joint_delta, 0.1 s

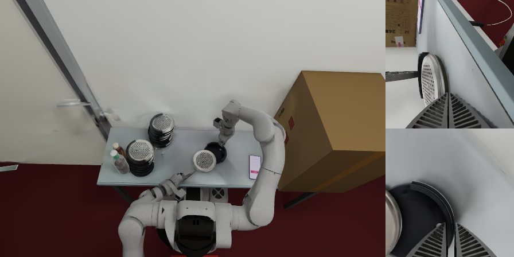R joints 39 -17 -148 -84 117 -54 15, 515 -175 42, 0 -1 -100, 71 -70 1, 11. L joints 132 1 -10 -138 81 -52 -24, 332 11 15, 64 -66 -39, -27 28 -92, 0. Camera -152 25 1295, 53 0 -85, 4 -100 3

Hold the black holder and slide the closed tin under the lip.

R500500500500500500500498 L484495512505502503484500
